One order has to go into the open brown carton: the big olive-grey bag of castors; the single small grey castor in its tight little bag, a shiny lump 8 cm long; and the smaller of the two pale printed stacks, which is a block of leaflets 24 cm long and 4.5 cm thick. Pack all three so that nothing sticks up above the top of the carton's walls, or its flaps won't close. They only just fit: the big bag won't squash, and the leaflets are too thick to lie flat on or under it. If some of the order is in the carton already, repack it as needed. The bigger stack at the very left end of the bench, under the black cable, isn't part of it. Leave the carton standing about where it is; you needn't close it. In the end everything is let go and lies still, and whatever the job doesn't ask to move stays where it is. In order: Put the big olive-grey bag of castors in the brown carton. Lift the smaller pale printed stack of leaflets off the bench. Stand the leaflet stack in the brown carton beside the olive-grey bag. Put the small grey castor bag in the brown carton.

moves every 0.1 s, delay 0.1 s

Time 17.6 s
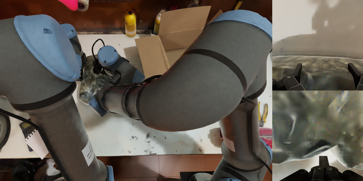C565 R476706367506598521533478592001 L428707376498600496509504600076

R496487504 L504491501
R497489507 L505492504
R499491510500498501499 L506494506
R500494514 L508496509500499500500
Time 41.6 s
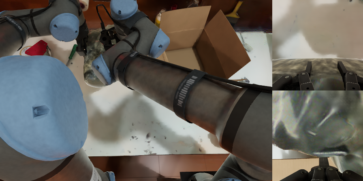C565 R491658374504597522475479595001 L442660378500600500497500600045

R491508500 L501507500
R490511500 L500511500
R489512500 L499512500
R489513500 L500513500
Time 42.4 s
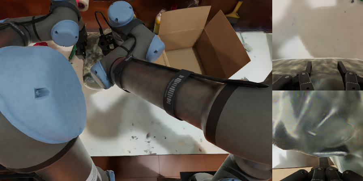C565 R489666374504597522475479595001 L439668379500600500497500600045

R489513500 L500513499
R490513500 L500513499
R490513500 L501514500
R490514500 L501514500
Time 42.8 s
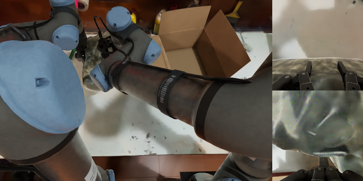C565 R487670374504597522475479595001 L438672379500600500497500600045

R491514500 L502514499
R491513500 L502514499
R492514500 L502514499
R492514500 L503514499
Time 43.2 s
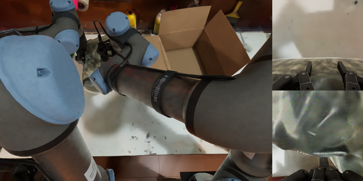C565 R486675375504597522475479595001 L437677379500600500497500600045

R492514499 L503514498
R493513499 L503515498
R493513499 L503515499
R493513500 L504515499
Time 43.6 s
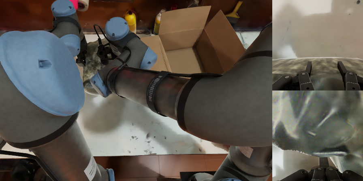C565 R485680375504597522475479595001 L436682379500600500497500600045

R494514500 L504514499
R494514500 L504515499
R494514499 L504515498
R494514499 L504515498
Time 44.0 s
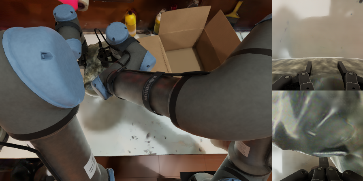C565 R485685375504597522475479595001 L436687379500600500497500600045

R493513499 L504514498
R494513500 L504515499
R494514500 L504515499
R494514500 L504515499
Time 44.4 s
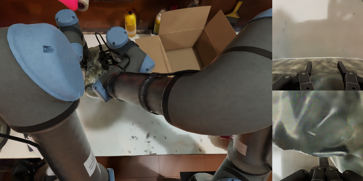C565 R484690375505597522475479595001 L435692379500600500497500600045

R494513499 L504515498
R494513499 L504515498
R494513499 L504515498
R493514500 L504514499
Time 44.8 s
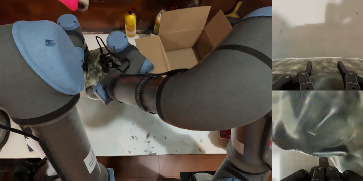C565 R484695375505597522475479595001 L435697379500600500497500600045

R494514500 L504515498
R494514500 L504515498
R494513499 L504515498
R494513499 L504514498
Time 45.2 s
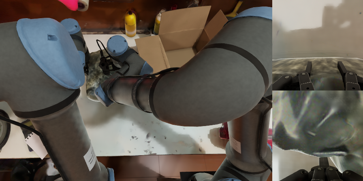C565 R484700375505597522475479595001 L435702379500600500497500600045

R494512499 L504514498
R494508500 L505510499
R494507500 L505509499
R494507500 L505508499
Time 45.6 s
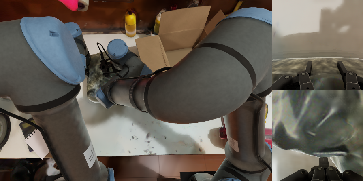C565 R484705374505597522475480595001 L434707379500600500497500600045

R494506500 L504507499
R494504500 L505505499
R494503499 L505505498
R497503499 L503505498
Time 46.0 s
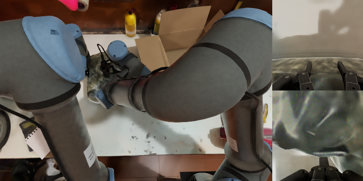C565 R483707375504597522475479595001 L434708379500600500497500600045

R499502499 L501504498
R501501499 L499503497
L500502497
R503501500 L499502498
